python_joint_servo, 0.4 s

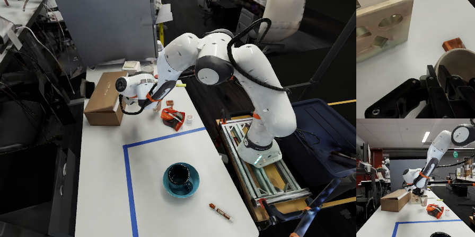R joints -18 39 -16 -98 -40 128 -71, 497 -455 133, -34 -56 -76, -91 40 11, 9. Camera 469 434 899, -11 -66 -74, -99 17 0
arm.servo_j([-0.308, 0.683, -0.272, -1.708, -0.699, 2.231, -1.241])
arm.gripper.move(0.009)

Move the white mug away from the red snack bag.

arm.servo_j([-0.260, 0.657, -0.247, -1.707, -0.648, 2.124, -1.190])
arm.gripper.move(0.000)
